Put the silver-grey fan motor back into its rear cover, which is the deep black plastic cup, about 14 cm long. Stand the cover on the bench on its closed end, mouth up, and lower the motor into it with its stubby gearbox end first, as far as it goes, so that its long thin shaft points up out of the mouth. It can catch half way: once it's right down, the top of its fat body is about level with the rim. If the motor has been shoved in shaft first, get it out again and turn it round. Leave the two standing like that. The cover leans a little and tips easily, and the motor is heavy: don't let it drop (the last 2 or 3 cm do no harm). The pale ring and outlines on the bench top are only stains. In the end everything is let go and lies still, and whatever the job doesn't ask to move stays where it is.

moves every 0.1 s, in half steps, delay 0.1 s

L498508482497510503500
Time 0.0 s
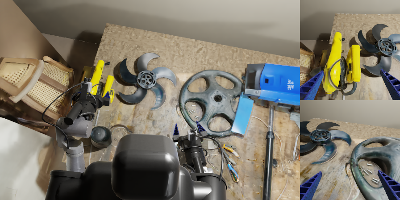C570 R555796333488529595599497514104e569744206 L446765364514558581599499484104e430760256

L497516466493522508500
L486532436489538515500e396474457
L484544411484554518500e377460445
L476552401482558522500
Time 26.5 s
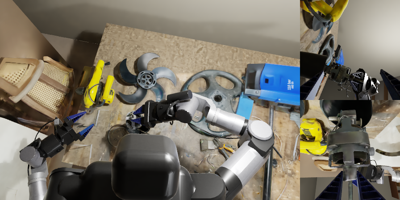C570 R487769329426567503496500400027e599711295 L438773331572510568484406531103e409748228

R503576497
R503568497
R503558495
R503552493
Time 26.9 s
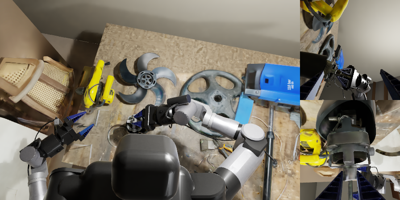C570 R487781329426567503496500400027e597718293 L438773331572510568484406531103e409748228

R501538494
R501526494
R501514494
R501508494
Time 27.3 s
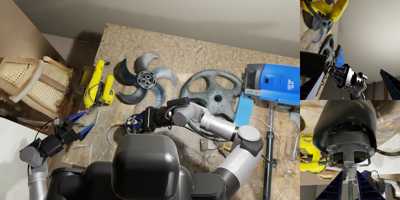C570 R488787329426568503495499400027e595721292 L438773331572510568484406531103e409748228

R501504494
R501504494
R501504494
R501504494
R501504494
R499504494
R499502496
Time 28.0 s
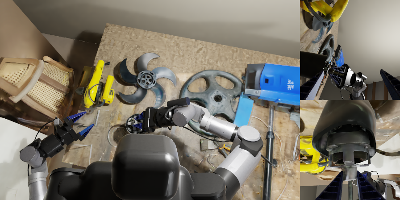C570 R488788328426568503495499400027e595722292 L438773331572510568484406531103e409748228

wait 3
R500504500
R500506500
R500512502
R500514502
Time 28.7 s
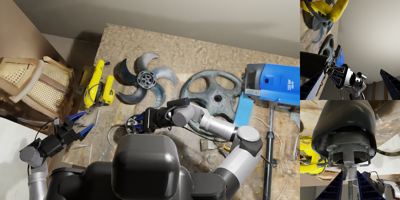C570 R488789328426568502496499400027e595722292 L438773331572510568484406531103e409748228

R500512500
R500512500
R500514500
R500512500
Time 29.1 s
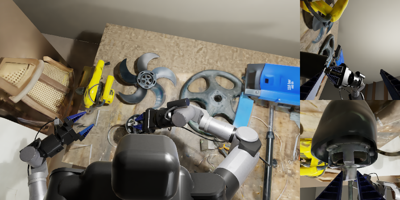C570 R488791328427568502496499400027e594724292 L438773331572510568484406531103e409748228

R500512500
R498512502
R498512502
R498512500
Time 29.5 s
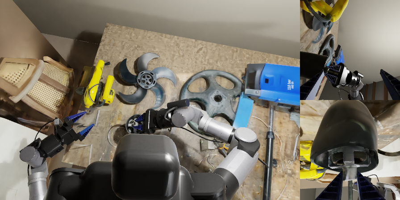C570 R488794328427568502496499400027e594725291 L438773331572510568484406531103e409748228

R500512500
R500512502
R498510502
R502512502
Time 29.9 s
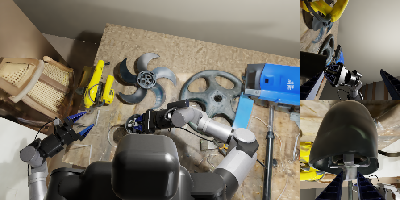C570 R487795328426567502496499400027e593726291 L438773331572510568484406531103e409748228

R504512499
R506512499
R506512499
R506512499
R506512499
R506512499
R506512499
R506512499
R506512499499502496522
R506512499499500496522
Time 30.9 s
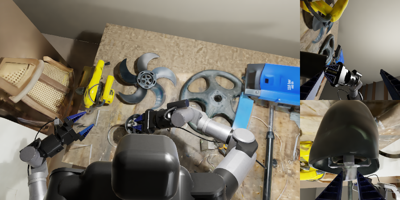C570 R487796329426567503495499400029e593727291 L438773331572510568484406531103e409748228

R507512496500498498518
R505508497
R503504497
hold
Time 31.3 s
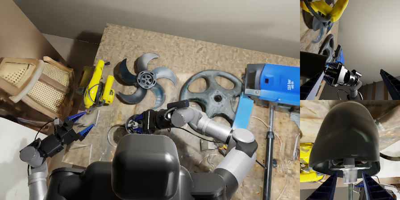C570 R488797329426567502495499400047e593727291 L438773331572510568484406531103e409748228

hold
R506490501
R512480499
R518458500
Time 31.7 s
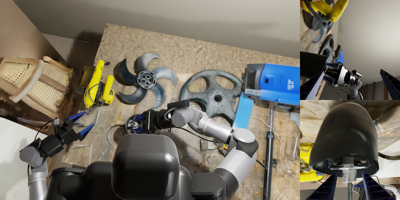C570 R489795328427568502496498400047e595725290 L438773331572510568484406531103e409748228

R525442501
R533432501
R539432500
R551432499
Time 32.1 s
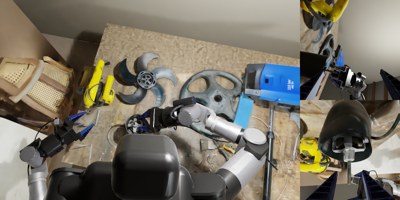C570 R495785328427568502495498400047e600719289 L438773331572510568484406531103e409748228

R559430499
R547448500
R531466501
R514484499
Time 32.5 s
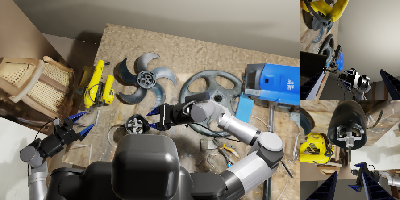C570 R505773328426568502496498400047e608710285 L438773331572510568484406531103e409748228

R504494501
hold
hold
hold
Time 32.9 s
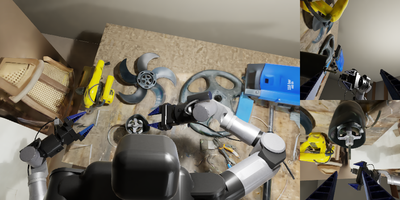C570 R506771328426568502496499400047e609709284 L438773331572510568484406531103e409748228

hold
hold
hold
hold
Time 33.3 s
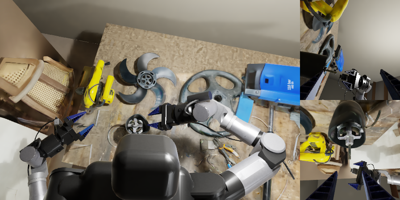C570 R506771328426568502496499400047e609709284 L438773331572510568484406531103e409748228

hold
hold
hold
hold
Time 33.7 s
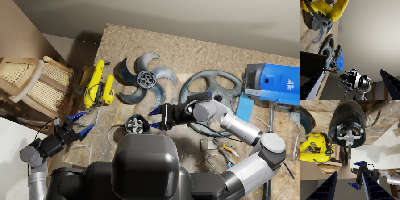C570 R506771328426568502496499400047e609709284 L438773331572510568484406531103e409748228

hold
hold
hold
hold
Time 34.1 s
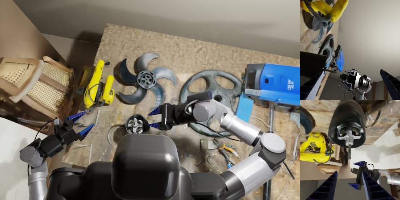C570 R506771328426568502496499400047e609709284 L438773331572510568484406531103e409748228

done
